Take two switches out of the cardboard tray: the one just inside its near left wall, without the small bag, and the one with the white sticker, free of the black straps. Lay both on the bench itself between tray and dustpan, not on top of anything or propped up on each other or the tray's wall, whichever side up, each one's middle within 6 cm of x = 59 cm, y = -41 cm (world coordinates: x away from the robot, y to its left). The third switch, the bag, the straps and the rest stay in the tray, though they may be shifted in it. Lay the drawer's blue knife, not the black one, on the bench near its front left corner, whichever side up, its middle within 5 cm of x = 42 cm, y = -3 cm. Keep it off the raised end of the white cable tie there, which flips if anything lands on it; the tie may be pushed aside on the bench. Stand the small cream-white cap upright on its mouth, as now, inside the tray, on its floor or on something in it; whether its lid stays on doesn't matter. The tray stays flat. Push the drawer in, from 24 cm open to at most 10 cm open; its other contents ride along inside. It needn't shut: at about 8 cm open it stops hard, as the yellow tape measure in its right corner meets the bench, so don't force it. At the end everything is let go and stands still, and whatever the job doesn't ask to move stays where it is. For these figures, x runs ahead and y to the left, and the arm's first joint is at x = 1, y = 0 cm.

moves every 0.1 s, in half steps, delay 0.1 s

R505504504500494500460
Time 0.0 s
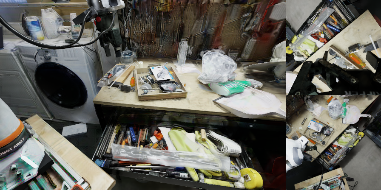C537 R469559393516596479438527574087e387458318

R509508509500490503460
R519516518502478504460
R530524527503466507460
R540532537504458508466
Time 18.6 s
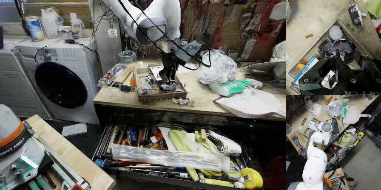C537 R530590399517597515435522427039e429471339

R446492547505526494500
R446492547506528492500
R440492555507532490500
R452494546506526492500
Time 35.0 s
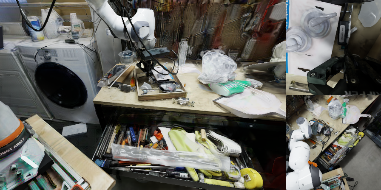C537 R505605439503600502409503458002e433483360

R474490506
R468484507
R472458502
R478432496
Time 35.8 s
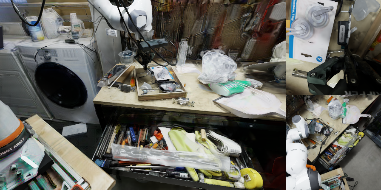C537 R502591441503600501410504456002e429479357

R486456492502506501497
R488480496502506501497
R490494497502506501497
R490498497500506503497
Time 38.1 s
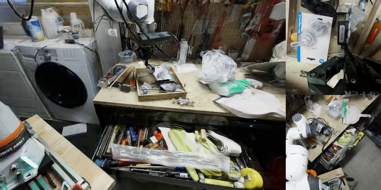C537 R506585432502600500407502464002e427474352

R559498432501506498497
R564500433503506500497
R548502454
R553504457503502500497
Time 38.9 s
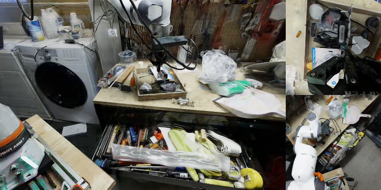C537 R521585413503600500404503473002e430474347

R583516481503504500497
R597520479503504500497
R581518487
R585520488500502503497
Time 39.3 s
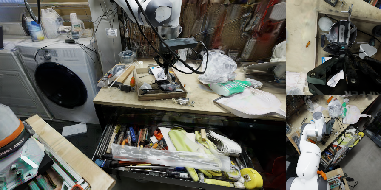C537 R531585408504600501403504478002e434476347

R590522488500502503497
R601522484499504502497
R581520490
R584522489498502503497
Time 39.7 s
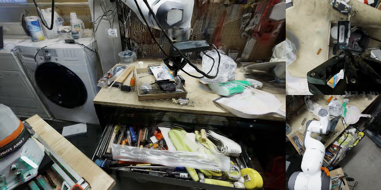C537 R542587404504600501402505482002e440481348

R587524489499502504497
R601526484499504504497
R581524487
R574542490499502504497
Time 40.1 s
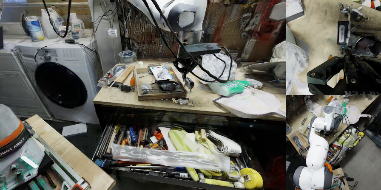C537 R553589401504600501401504486002e446488349

R565552495
R556554498499500504497
R544558500
R532556501
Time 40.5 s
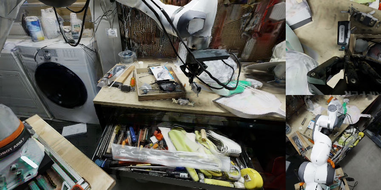C537 R559595399503600501401503489002e452495350

R523550502
R518536503
R516530505
R515528503
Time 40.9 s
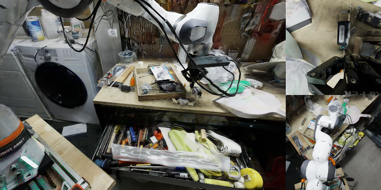C537 R560600399502600500401502489002e454499350

R515530503
R515526503
R515528503501494498497
R516530505501494498497
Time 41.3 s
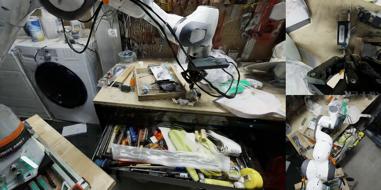C537 R560602399501600500401501489002e455500351

R516532505501494498497
R516530505502494497497
R518524506502494497497
R516518505502494497497
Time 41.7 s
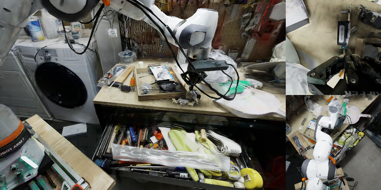C537 R560604399501600500401501489002e455501351

R516516505
R516514505
R515514503501496498517
R513514502501496498517
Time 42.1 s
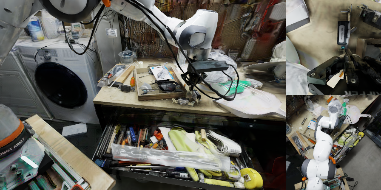C537 R561605399502600501401502488003e456502351

R510510503500498497516
R509508501500498500506
R504504501
hold
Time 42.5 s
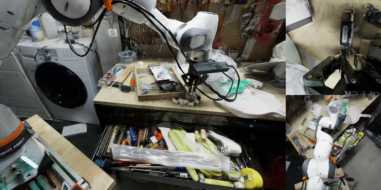C537 R562606400503600501401503487019e456503351

hold
R494496498
R494496498
R494498498
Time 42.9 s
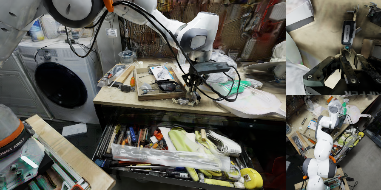C537 R563606400503600501401503486019e457504351

R492498497
R492498497
R494498498
R496496499
R497496500
hold
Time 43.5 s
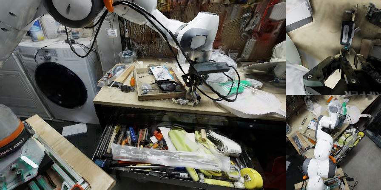C537 R562606399502600501401502486019e457504351

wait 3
R498484499
R498468499500502500500
R493432503500506500500
R486402505500510500500
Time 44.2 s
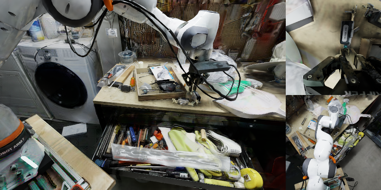C537 R562603400502600501401502487019e456502351

R463408520500512500538
R441426534498512499538
R426452540497512500536
R411478542497512500526
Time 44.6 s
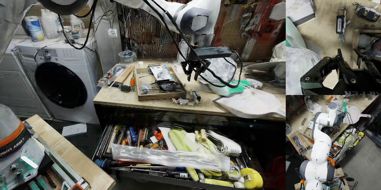C537 R558589405502600502400502490041e451496351

R406494538497512500517
R405500535497512500507
R409500538497512498500
R413500538499512494500
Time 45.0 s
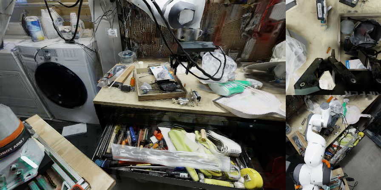C537 R544588413498600501400498494058e445489353

R416500541499512494500
R418500542500512493500
R420498546500512493500
R423498548500512493500
